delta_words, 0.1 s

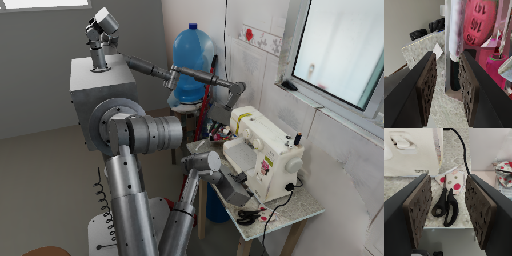R 192 644 547, 68 68 28, 38 0 -93, 28. L 115 749 1062, -43 90 -1, 90 43 3, 19. Camera 821, 0 56 83, 100 0 0

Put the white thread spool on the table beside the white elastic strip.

R tipaway 0 close 1 L down 2 tipaway 0 close 1
